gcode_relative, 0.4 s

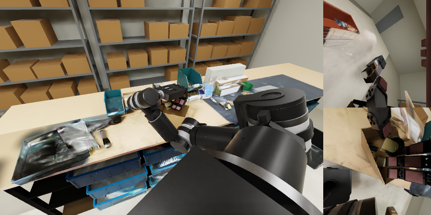R 535 -538 162, 73 -48 -49, -68 -62 -40, 33, tips -28 90 162, -13 145 171, -40 143 127, -37 162 102. L 404 481 60, 94 -1 -34, -12 -94 -32, 122, tips -34 -91 164, 70 -223 214, 65 -250 189, 62 -267 155. Base. Head -44 38. Camera 89 -40 655, 56 -55 -61, -70 -72 1

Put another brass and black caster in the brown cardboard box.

T1 G91 G1 X-0.3 Y0.6 Z-24.3 A0.1 B0.1 C0.0 S32.0
